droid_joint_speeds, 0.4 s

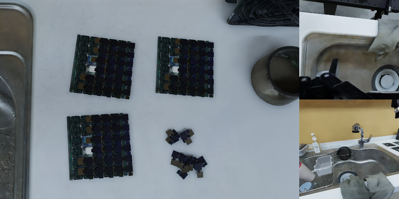R joints 2 -21 -2 -126 7 87 -7, 356 37 266, -33 13 -94, -7 98 16, 88. Camera 453 -208 699, 23 -13 -97, -3 -99 12

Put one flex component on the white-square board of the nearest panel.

[-0.06, 0.11, -0.09, 0.02, -0.11, 0.18, -0.10, 0.00]
